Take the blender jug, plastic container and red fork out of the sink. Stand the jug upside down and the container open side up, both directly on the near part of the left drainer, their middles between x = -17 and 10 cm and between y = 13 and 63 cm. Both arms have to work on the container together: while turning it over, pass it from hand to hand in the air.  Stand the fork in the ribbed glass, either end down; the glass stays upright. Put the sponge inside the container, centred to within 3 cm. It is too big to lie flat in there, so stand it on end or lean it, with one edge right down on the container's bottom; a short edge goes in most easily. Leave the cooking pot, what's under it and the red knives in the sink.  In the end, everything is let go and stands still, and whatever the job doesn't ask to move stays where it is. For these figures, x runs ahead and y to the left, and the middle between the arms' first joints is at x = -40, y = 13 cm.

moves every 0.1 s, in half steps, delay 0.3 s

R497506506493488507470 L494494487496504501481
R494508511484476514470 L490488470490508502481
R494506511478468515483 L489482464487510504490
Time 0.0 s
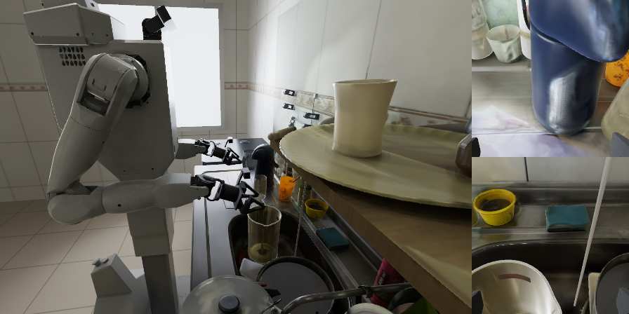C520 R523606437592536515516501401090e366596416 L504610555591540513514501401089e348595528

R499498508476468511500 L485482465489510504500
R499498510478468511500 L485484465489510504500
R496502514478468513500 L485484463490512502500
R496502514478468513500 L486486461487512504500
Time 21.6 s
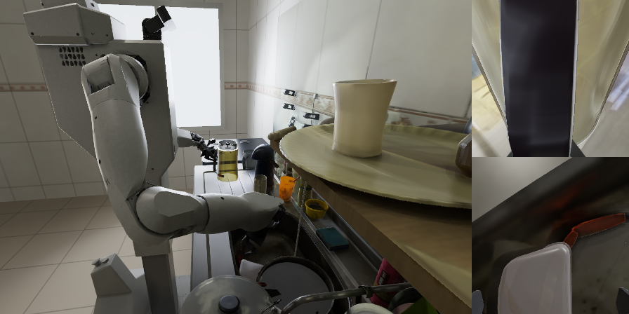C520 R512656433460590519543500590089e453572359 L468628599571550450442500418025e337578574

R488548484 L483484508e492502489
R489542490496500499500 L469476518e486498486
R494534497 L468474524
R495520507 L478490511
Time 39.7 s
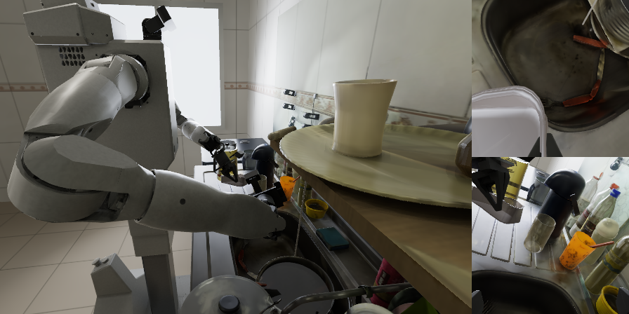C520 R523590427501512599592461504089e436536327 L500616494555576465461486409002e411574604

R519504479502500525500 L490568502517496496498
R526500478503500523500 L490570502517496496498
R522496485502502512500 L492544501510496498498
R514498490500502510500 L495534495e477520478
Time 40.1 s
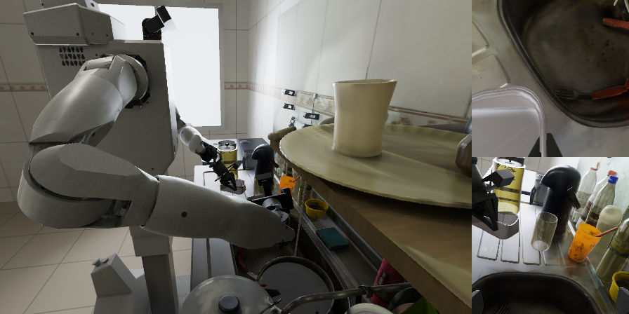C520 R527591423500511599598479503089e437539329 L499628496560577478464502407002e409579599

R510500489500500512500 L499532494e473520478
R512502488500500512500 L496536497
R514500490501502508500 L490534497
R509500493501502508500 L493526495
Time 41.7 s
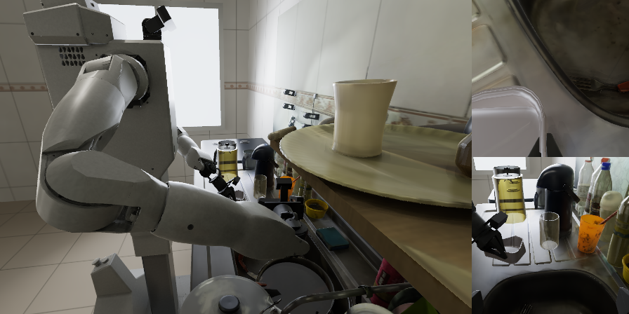C520 R533591417498509600600500502089e440542331 L499645497562577486466510406002e401587591

hold
hold
hold
hold
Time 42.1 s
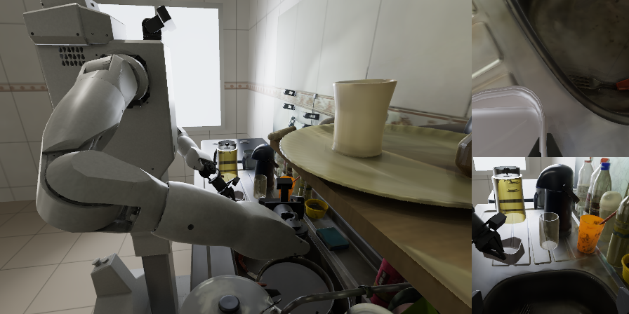C520 R533591417498509600600500502089e440542331 L498646497562577485466510407002e400587590

hold
L500500500500500500531
L500500500500500500531
L500500500500500500524
L500500500500500500505
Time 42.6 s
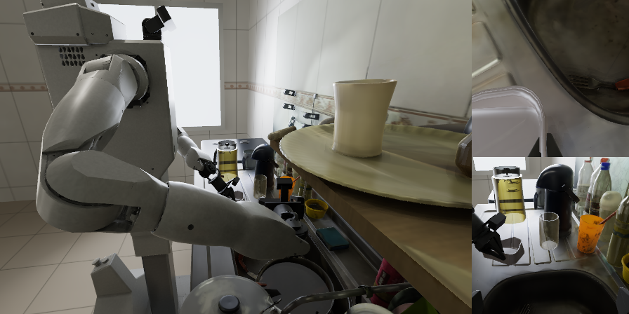C520 R533591417498509600600500502089e440542331 L498646497562577485466510407006e400587590

hold
hold
hold
L478468501501504504500
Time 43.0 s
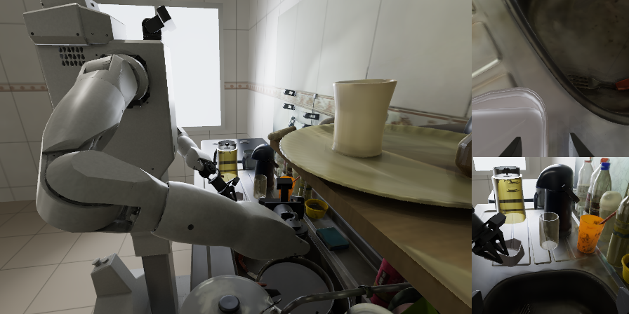C520 R533591417498509600600500502089e440542331 L498646497562577485466510407032e400587591

L455434503503510507500
L470444485502522510500
L505476481508530513500e549488511
L532496476510534516500
L546484466508534513500
L546482464508532511500
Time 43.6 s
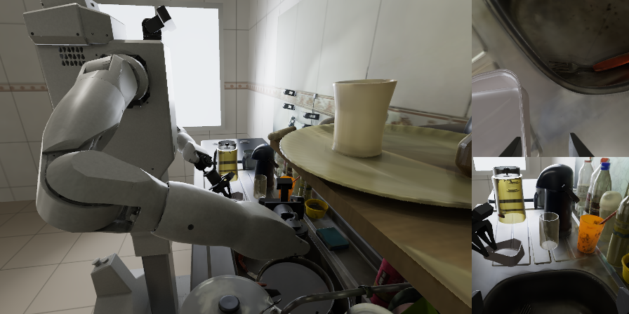C520 R533591417498509600600500502089e440542331 L490639494553582481454509412032e401585593

L544486464508532513500e642450507
L536492461508536515500e672418516
L542492462511542520500e703390510
L555488460515548520500e731364498
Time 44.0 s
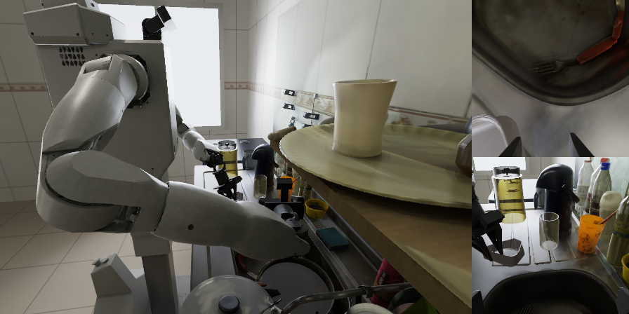C520 R533591417498509600600500502089e440542331 L496638488540588475435508424032e416583593

L562486453516556525500e754340480
L565486447520564529500e771318460
L569486446522570532500e782298437
L575488445525576534500e786288414
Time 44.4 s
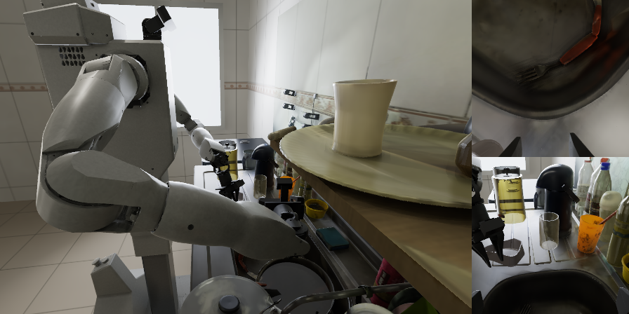C520 R533591417498509600600500502089e440542331 L497639482530591472426504433032e432576593

L581490445529582537500e784282389
L587498444531588539500e773288363
L592506443534592542500e752310342
L596524442536594540500e726344316
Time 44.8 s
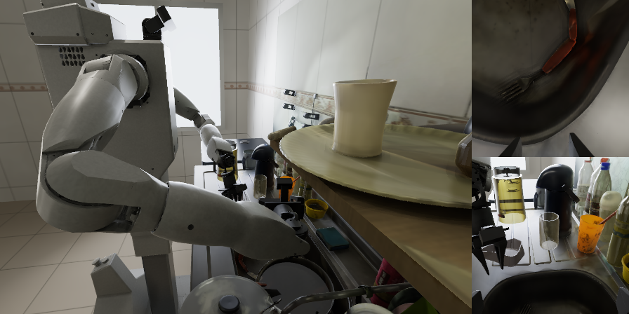C520 R533591417498509600600500502089e440542331 L499639475519593468416499446032e448568590

L598540440538596540500e697378293
L591530457536578532500e652406321
L579544459534570527500e620436320
L565560459531562525500e585470323
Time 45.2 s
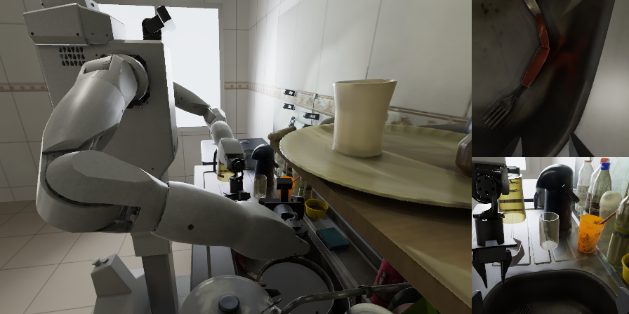C520 R533591417498509600600500502089e440542331 L501642466500595469406489468032e466559580

L553574455527554522500e555502324
L540560464522540517500e529518361
L520568463516532513500e506536378
L504578462511524510500e488550393
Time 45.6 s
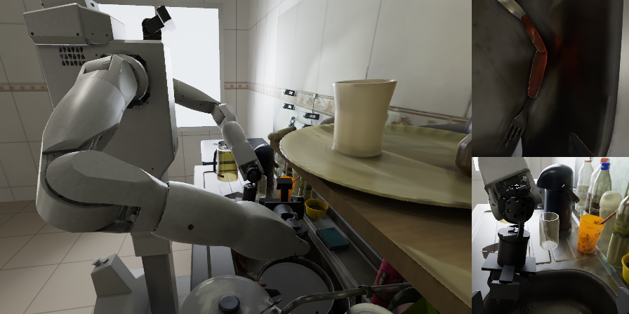C520 R533591417498509600600500502089e440542331 L510649460482596480402481494032e479553562

L485580463505516509500
L480556475501508508500
L485542490
L492538499e464548486
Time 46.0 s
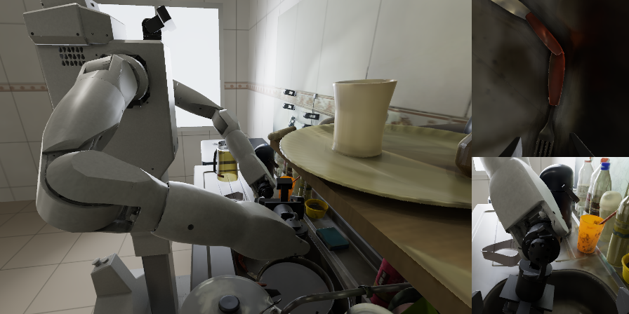C520 R533591417498509600600500502089e440542331 L515661455474596494404474510032e481558542

L496534501e459552492
L486534500
L471538508
L481528503
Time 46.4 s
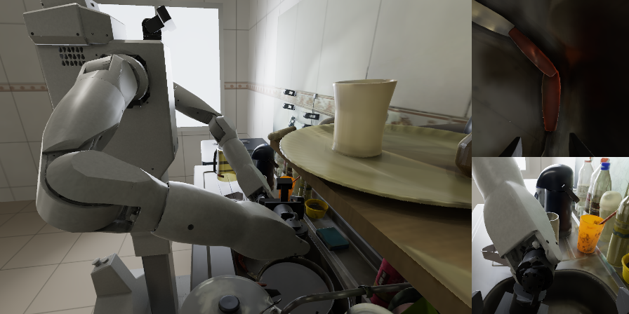C520 R533591417498509600600500502089e440542331 L513669452472596495405473513032e477565535

L498516502e471532494
L500512498e467536491
L495514495
L479526505
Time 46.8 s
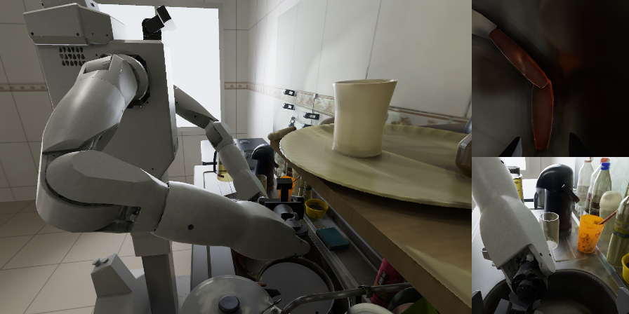C520 R533591417498509600600500502089e440542331 L509676453470595496405471513032e472571534

L485518504
L500506502e482518495
Le484514496
hold
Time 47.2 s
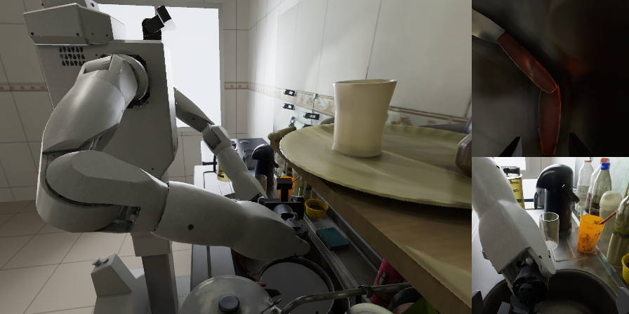C520 R533591417498509600600500502089e440542331 L508678452470595495405471512032e468575532

L493506505
L495502503
hold
hold
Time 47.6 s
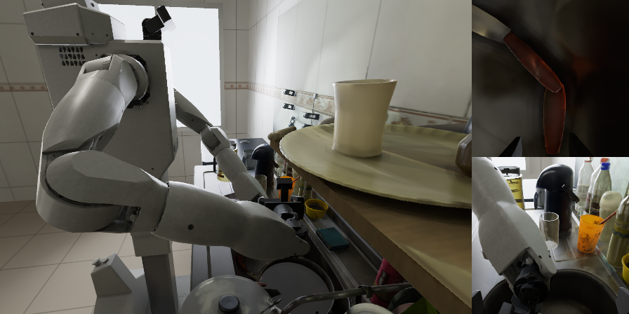C520 R533591417498509600600500502089e440542331 L509677452471596495405472512032e467576531

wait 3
L498506500
L496512499
L493514495
L491516495e478520487
L491512491e476520484
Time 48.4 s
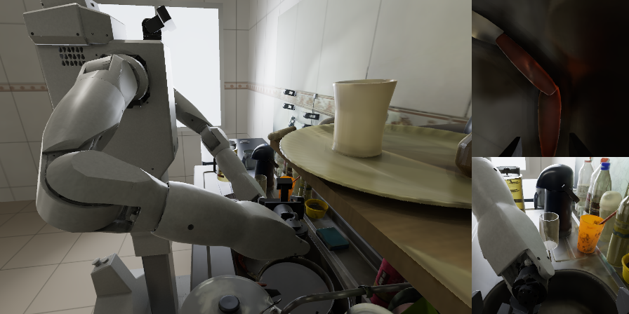C520 R533591417498509600600500502089e440542331 L508678452470595495405471512032e466577531

L484514485498502502500
L485512490
L493510493
L495510495
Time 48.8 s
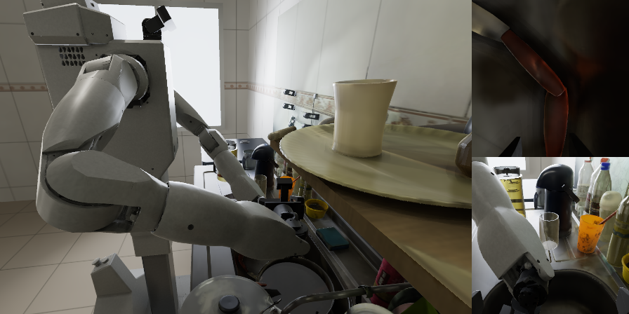C520 R533591417498509600600500502089e440542331 L509681452471596495405472512032e463579530

L495512495e484512485
L495514493e482514483
L487518492
L487516490
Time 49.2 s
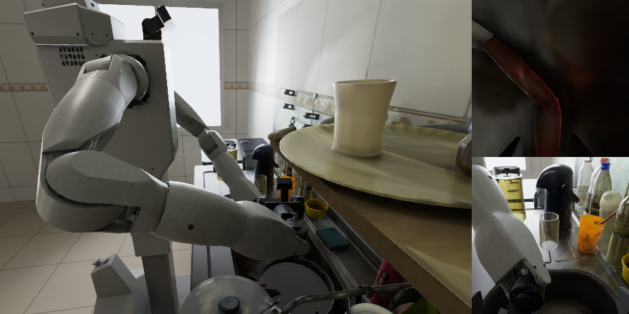C520 R533591417498509600600500502089e440542331 L507683452471595496405471513032e462581529

L493510493
L497508493
L497508493
L497510493
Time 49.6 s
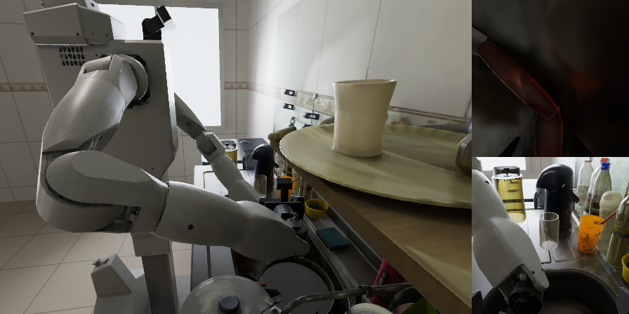C520 R533591417498509600600500502089e440542331 L506686452470595495405471513032e459583526

L495510493
L495510493
L495510493
L495510495
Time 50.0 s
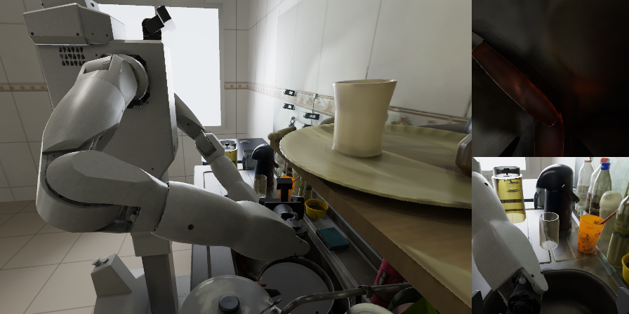C520 R533591417498509600600500502089e440542331 L505688452470595495405471513032e459583525

L495512495
L500500500
L500500500500500500500
hold
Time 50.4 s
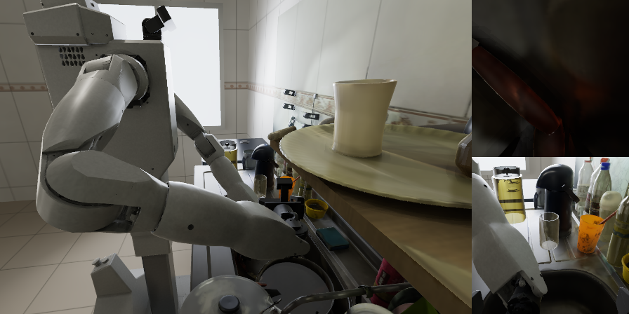C520 R533591417498509600600500502089e440542331 L505689452470595495405471512032e458583524

hold
hold
L498500498
L498500500500500500495
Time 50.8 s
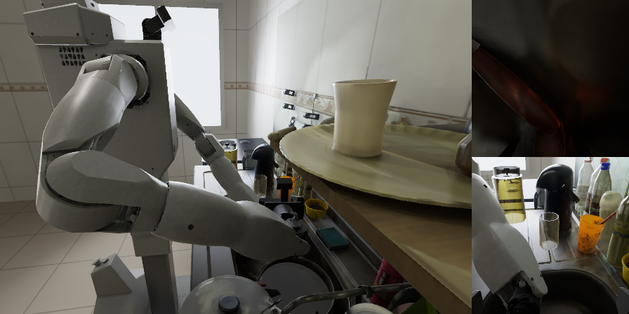C520 R533591417498509600600500502089e440542331 L505689451470595495405471513032e458583524

L500500500500500500495
L500498500500500500490
L500498498500500500490
L502498500500500500490
L502498498500500500490
L502498500500500500495
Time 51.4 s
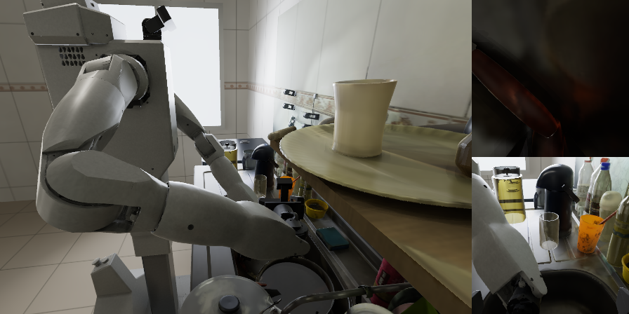C520 R533591417498509600600500502089e440542331 L505689451470595495405471513023e458583524

L502498500500500500495
L502500500500500500495
L500500500500500500505
hold
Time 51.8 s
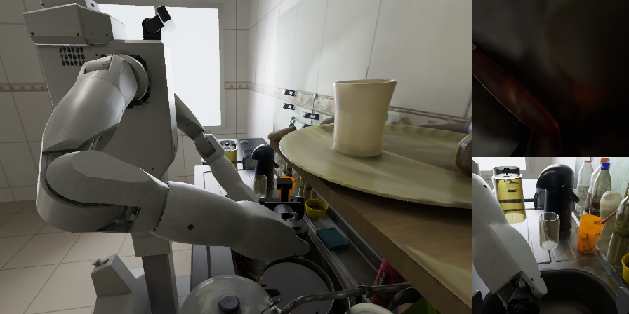C520 R533591417498509600600500502089e440542331 L505689451470595495405471513021e458583524

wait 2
L516490504
L531480511
L542442504
L553404496498498498500
L564384493487492492500
L567386496475486488500
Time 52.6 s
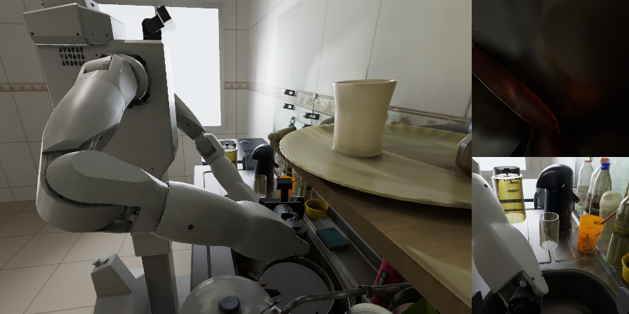C520 R533591417498509600600500502089e440542331 L505687452468595495406469513021e459582525

L559400511472482488500
L554410520472482488500
L548412517469482489500
L542412506467482489500e468520554
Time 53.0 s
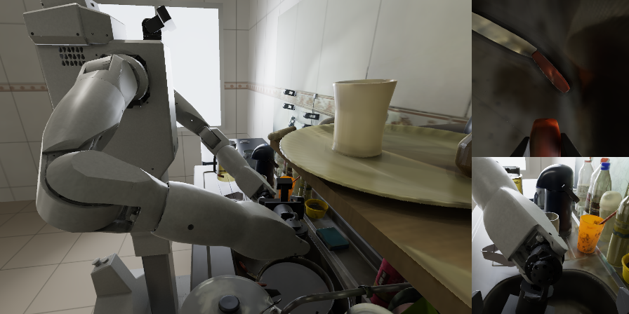C520 R533591417498509600600500502089e440542331 L518664448474595482404476511021e465578535

L537414508469480489500e461524547
L531418507469482489500
L521424519470482487500
L520430531470478487500
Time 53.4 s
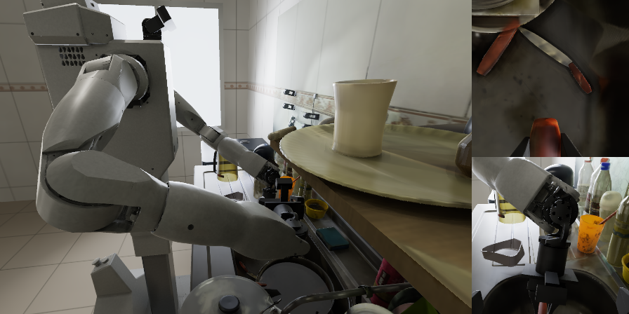C520 R533591417498509600600500502089e440542331 L530644450487590458401486501021e461579549

L509438548472476488500
L506442554474476488500
L495446558474476488500
L493448562474476488500
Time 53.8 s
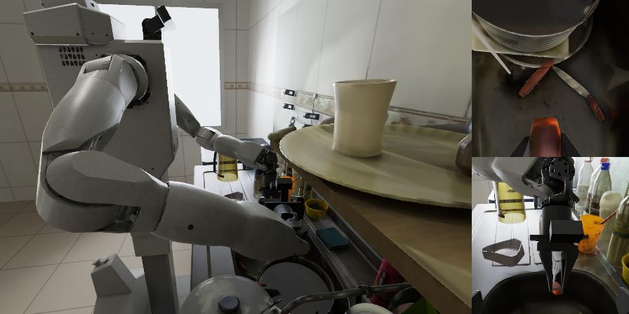C520 R533591417498509600600500502089e440542331 L537627453504579439401496488021e453583557

L488450565475476488500
L490454567475476488500
L490452563476476486500
L491450561474474486500
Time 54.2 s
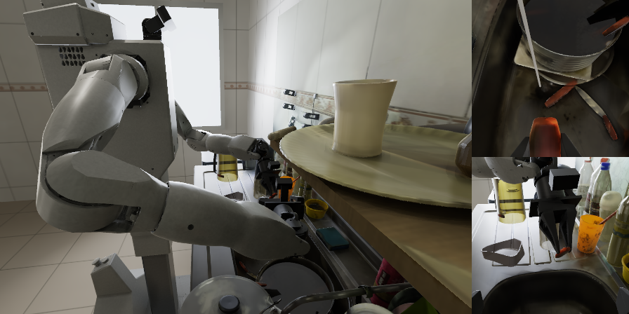C520 R533591417498509600600500502089e440542331 L539613465523565427404502471021e438589566

L489450561474474488500
L489450561474476488500
L489454559475476488500
L491456557478474487500
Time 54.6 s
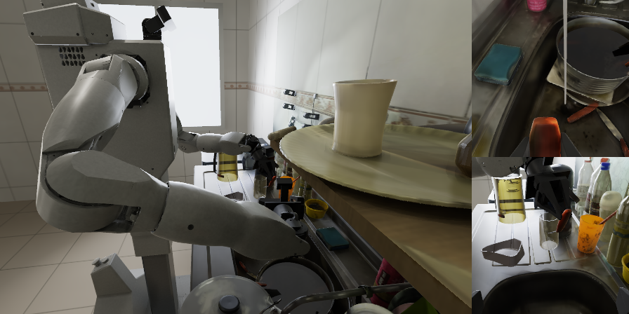C520 R533591417498509600600500502089e440542331 L540601478544547423412505453021e423593571

L490464553480470487500e421522472
L489470549482470487500e421524462
L488476541482468485500
L490478537484468485500
